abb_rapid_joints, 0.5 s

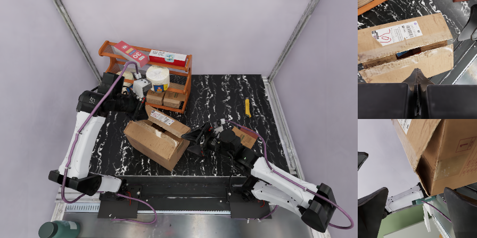R joints 48 51 33 -1 -9 88, 172 -18 233, 51 80 -31, -17 -26 -95, 89. L joints -18 80 104 -78 29 14, 243 153 332, 36 -62 -70, -71 -67 22, 0. Camera -159 2 975, 51 3 -86, 1 -100 -2
T_ROB_R: MoveAbsJ [48.0,50.7,33.5,-1.3,-9.2,87.9], vmax, fine, tool0;
T_ROB_R: g_MoveTo 88.6;
T_ROB_L: MoveAbsJ [-17.9,79.6,104.2,-77.9,28.6,14.1], vmax, fine, tool0;
T_ROB_L: g_MoveTo 0.0;

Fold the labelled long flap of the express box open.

T_ROB_R: MoveAbsJ [49.0,50.4,33.1,2.0,-9.6,87.8], vmax, fine, tool0;
T_ROB_R: g_MoveTo 88.8;
